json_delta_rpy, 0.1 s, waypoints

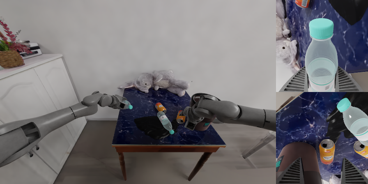R 564 -327 144, 57 -21 -80, 50 85 14, 95. L 734 150 136, 70 -26 -66, -56 38 -74, 67. Base. Camera 48 28 696, 84 0 -54, 0 -100 0

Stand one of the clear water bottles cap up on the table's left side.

{"right": {"position": {"x": -0.1, "y": 0.0, "z": -0.3}, "rotation": {"roll": 0.7, "pitch": 0.0, "yaw": -0.5}, "grip": 0.80}, "left": {"position": {"x": 27.3, "y": 1.8, "z": 3.8}, "rotation": {"roll": -17.9, "pitch": 5.3, "yaw": 14.4}, "grip": 0.52}, "base": {"forward": -0.2, "left": 0.0, "turn_left": 0.0}}
